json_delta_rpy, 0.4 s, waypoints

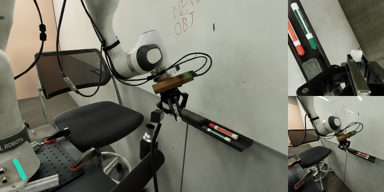R 533 -236 73, 20 -31 -93, -73 59 -35, 18. Camera -7 -585 395, 66 67 -35, 71 -70 0

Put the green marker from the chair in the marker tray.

{"arm": {"position": {"x": 58.7, "y": -181.2, "z": -3.4}, "rotation": {"roll": -8.0, "pitch": -1.8, "yaw": 26.5}, "grip": 0.00}}
